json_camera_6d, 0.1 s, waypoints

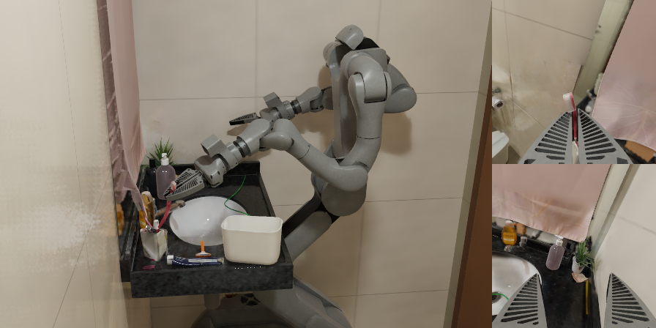R -40 -126 2129, -92 38 1, -24 -59 77, 119. L -219 90 1557, -79 54 -29, -58 -50 64, 6. Camera 836, 0 -94 -34
{"right": {"position": [-0.040, -0.126, 2.129], "rotation": [-0.300, -0.708, -0.639, -0.240, -0.593, 0.769], "gripper": 0.119}, "left": {"position": [-0.219, 0.090, 1.557], "rotation": [-0.198, -0.677, -0.709, -0.579, -0.503, 0.642], "gripper": 0.006}}

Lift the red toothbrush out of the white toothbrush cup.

{"right": {"position": [-0.040, -0.126, 2.129], "rotation": [-0.300, -0.708, -0.639, -0.240, -0.593, 0.769], "gripper": 0.119}, "left": {"position": [-0.213, 0.070, 1.544], "rotation": [-0.200, -0.683, -0.702, -0.567, -0.504, 0.652], "gripper": 0.000}}
